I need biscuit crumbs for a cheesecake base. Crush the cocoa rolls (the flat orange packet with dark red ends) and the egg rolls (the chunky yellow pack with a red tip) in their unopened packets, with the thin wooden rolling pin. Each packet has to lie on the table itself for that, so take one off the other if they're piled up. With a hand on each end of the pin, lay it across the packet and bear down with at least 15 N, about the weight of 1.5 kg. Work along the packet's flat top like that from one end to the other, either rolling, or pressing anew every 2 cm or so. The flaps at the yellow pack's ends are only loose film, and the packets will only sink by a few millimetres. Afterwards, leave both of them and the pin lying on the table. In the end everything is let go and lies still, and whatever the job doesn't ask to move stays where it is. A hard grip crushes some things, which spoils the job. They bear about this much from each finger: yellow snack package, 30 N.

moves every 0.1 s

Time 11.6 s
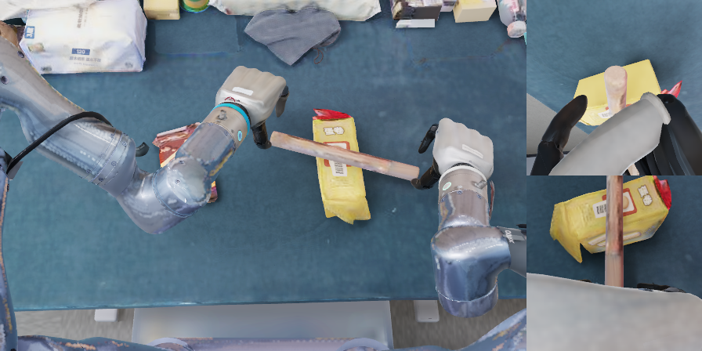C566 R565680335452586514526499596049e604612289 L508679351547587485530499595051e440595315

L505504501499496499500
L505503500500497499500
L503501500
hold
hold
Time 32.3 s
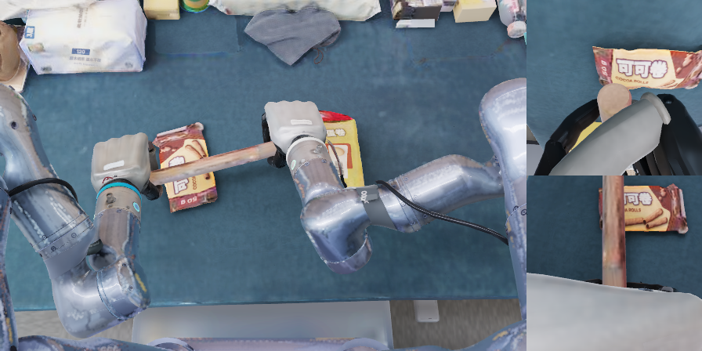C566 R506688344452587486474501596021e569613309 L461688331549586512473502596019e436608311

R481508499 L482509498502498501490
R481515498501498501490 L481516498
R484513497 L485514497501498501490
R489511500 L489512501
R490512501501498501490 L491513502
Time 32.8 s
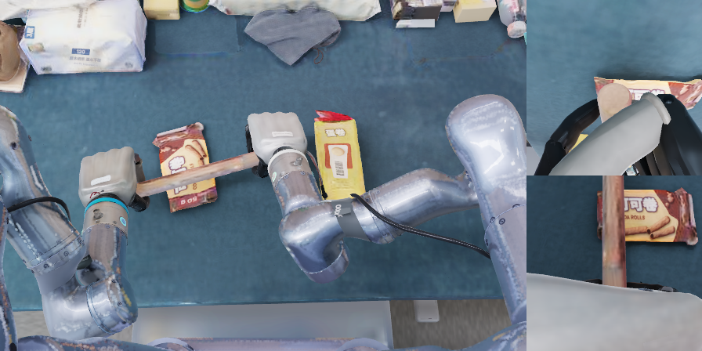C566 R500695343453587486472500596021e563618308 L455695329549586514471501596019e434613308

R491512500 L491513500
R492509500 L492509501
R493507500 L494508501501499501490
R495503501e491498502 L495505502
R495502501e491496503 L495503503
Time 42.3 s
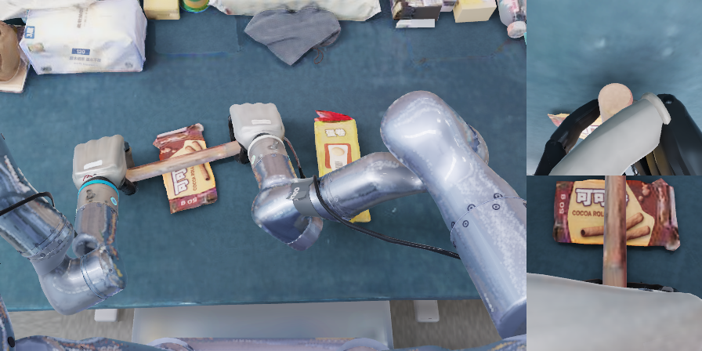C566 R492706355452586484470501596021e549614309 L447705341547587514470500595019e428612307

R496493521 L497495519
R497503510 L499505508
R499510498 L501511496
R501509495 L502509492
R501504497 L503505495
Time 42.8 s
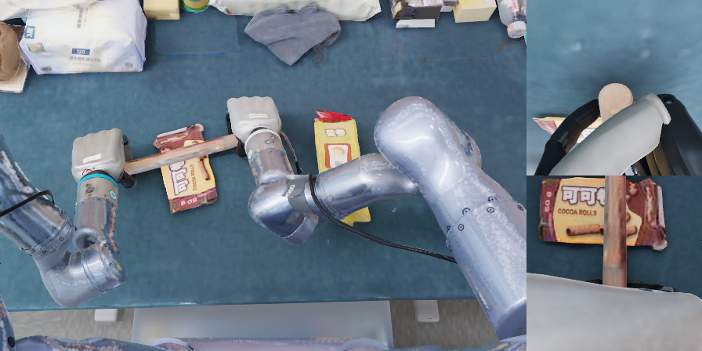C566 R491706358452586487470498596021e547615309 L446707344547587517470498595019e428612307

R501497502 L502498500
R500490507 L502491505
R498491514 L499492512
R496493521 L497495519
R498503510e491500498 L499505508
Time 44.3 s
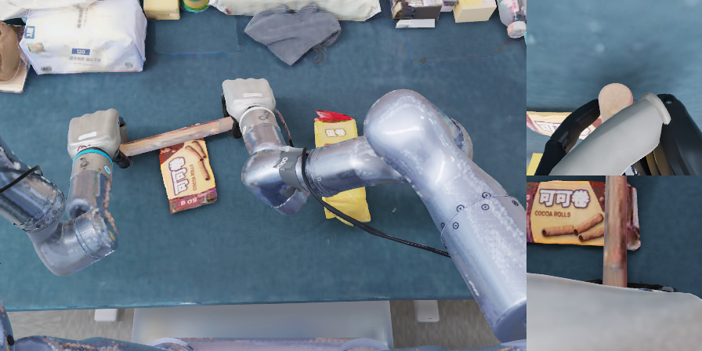C566 R489705366452586485470500595021e544612309 L444705352548587515470500596019e427606309

R500503499 L502504497
R500503500 L502504497
R500504498 L502505495
R501505497 L503506494
R501505497 L503506495
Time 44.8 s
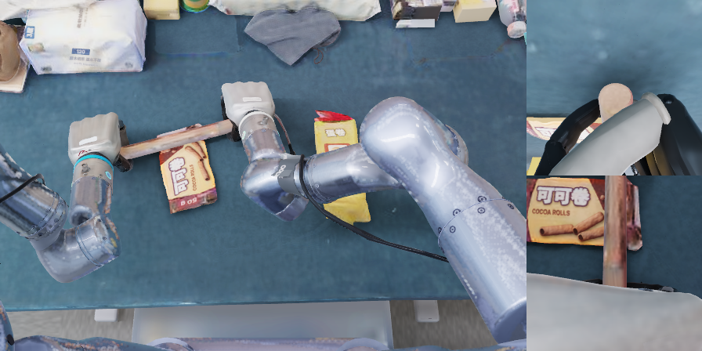C566 R489706365452587486470499595021e544614308 L443707351547587517470498595019e426609307

R501504497e495499499 L503505495
R501504497e495498500 L503505495
R501503497 L503505495
R501503497 L503505494
R501503497 L503504494
R501503497 L503504494
R501504497 L503505494
R501504497 L504505494
R501503497 L504505495
R501503497 L503504495
R501503497 L503505494
R501503497 L503505494
R501503497 L504505494
R502496502 L503498500
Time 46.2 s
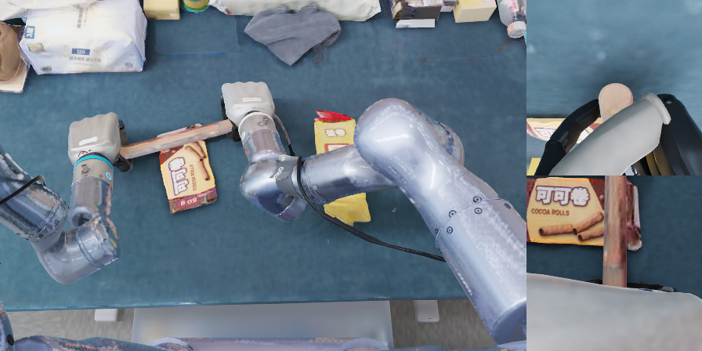C566 R489706365452586486470499595021e542613308 L443707351547587517470498595019e426609307

R502489507 L502491505
R499490514 L500491511
R496492520 L497493517
R494495525 L495496522
R493496527 L495496525
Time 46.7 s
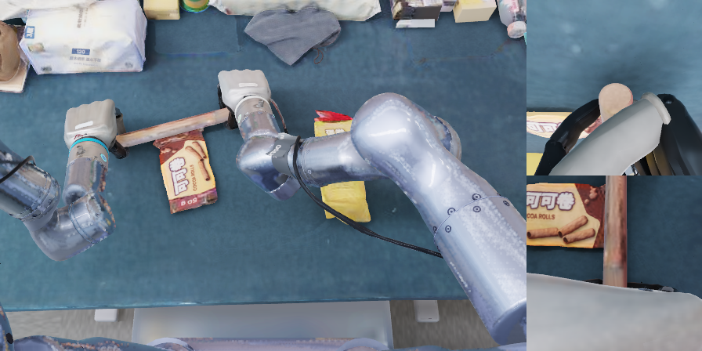C566 R487705370452586484470501595021e541611309 L442705356547587514470501595019e425604309

R494495526 L496496523
R497499521 L498500518
R498501517 L500503514
R499502513 L501503511
R500501512 L501502509
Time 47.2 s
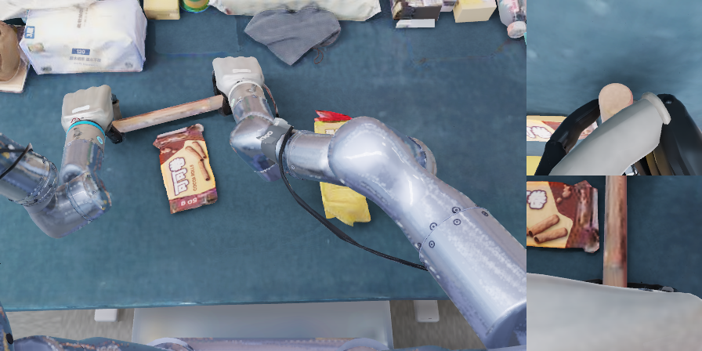C566 R484706378452586484470501595021e536616305 L439706364547587514470500595019e426604309

R500501510 L501502508
R501499508 L502501505
R501500507 L503502504
R502502506 L503504503
R502502505 L503503503
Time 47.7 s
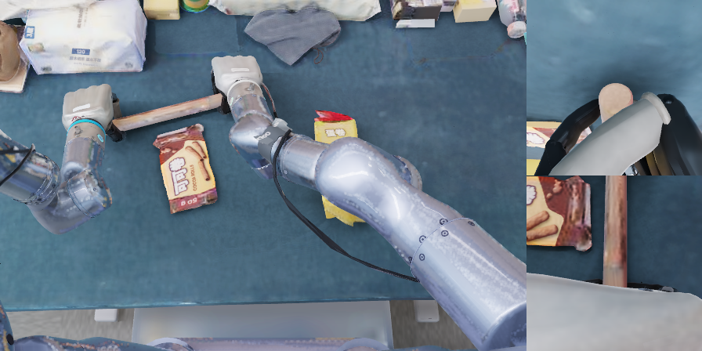C566 R483708380452586484470500595021e533619301 L438708366547587515470500595019e426605309

R502500505 L503502502
R502500504 L503501502
R502499503501500499524 L504501501501500499526
R502498503501500499524 L504500501501500499526
R502498503501501500518 L503499502501500499519
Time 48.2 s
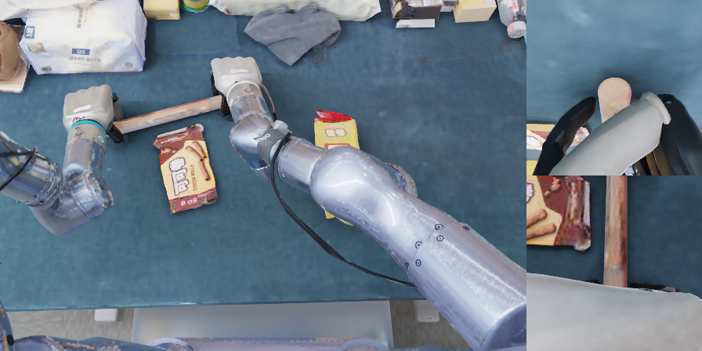C566 R483709380452586484469500595032e532621300 L438709366547587516469500595032e427606309

R503497504502501500505 L503499501500500499505
R503497504 L504499500
R503497504 L503499500
R502497504
R501498503
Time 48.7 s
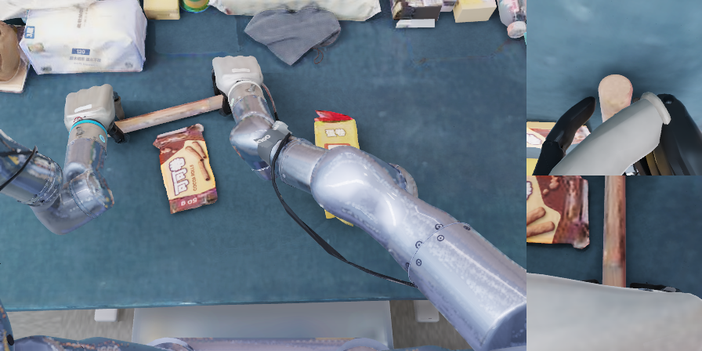C566 R484709381452587485470499595033e532621300 L439708366548586515469500595033e426606309

R500499502
hold
hold
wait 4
R500491500500500500510 L500492500500500500510
R500483500500500500510 L500484500500500500510
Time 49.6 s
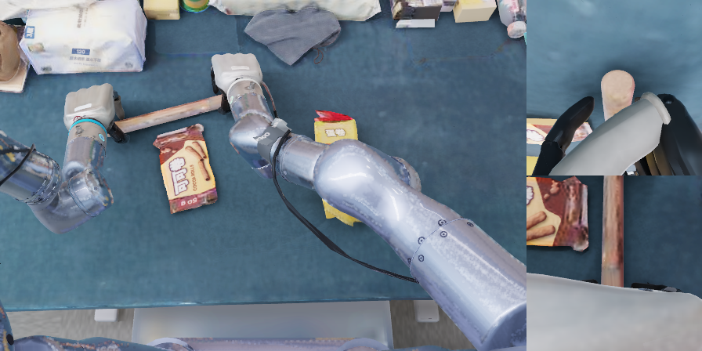C566 R484706381451586486470498595038e534617302 L439706366548586515470500595038e426603309

R502469497500500499523 L496468499501500500523
R500461489499499499520 L493457495500500500520
R499456482499499500527 L484452489501500501527
R496458473498499500520 L480453482501500500520
R496461470498499500526 L476457478500500500526
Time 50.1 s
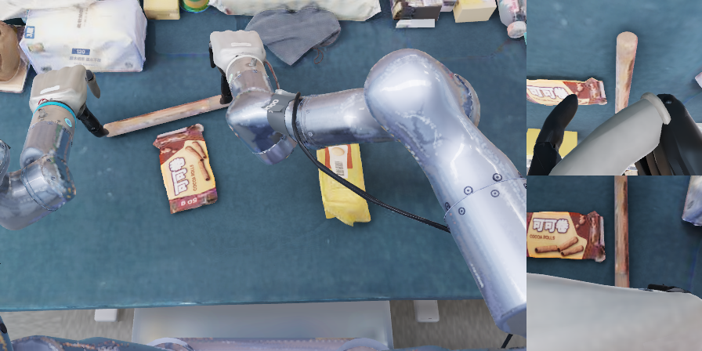C566 R485685376452587486471499596074e542597312 L433685360548586515470500595074e418585308

R497461473500499500519 L475459478500499500519
R498472479500499500516 L481471483500500500516
R498481485499499499510 L487481489500500501509
R499491491499500500507 L494492494500500500506
R499495498 L498498498e495499496
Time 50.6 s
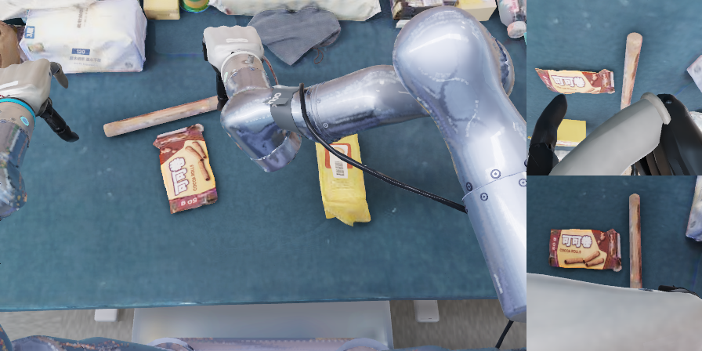C566 R484674369452587486470499595090e544586313 L427674354548586515470500595091e412573303

hold
hold
hold
hold
hold
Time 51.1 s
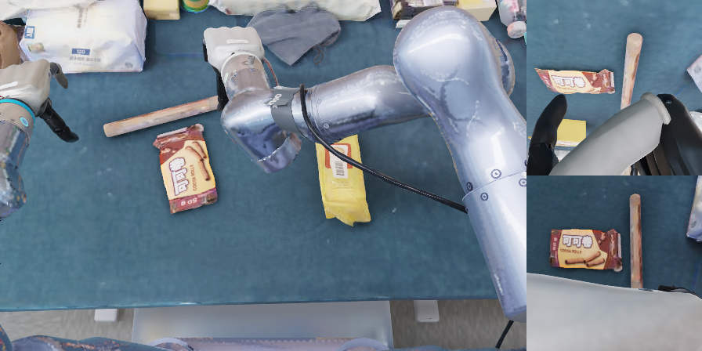C566 R484674368452587485470499595090e544586314 L427674354548586516470500595091e412573302

hold
hold
hold
hold
hold
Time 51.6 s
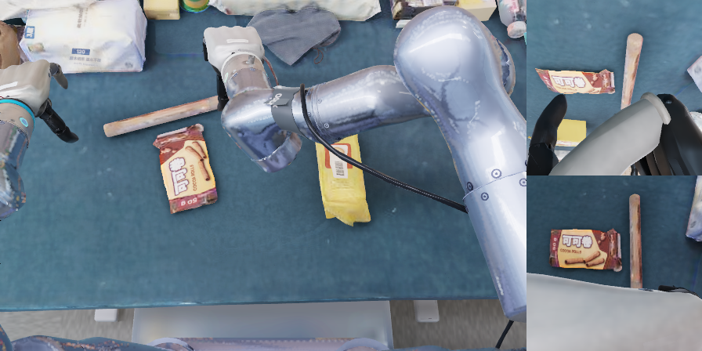C566 R484674368452587486470499595090e544586314 L427674354548586516470500595091e411573302

hold
hold
hold
hold
hold
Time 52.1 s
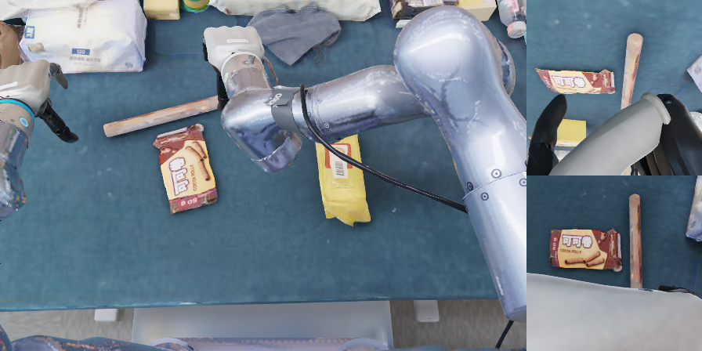C566 R484674368452587486470499595090e544586314 L427674354548586516470500595091e411573302

done
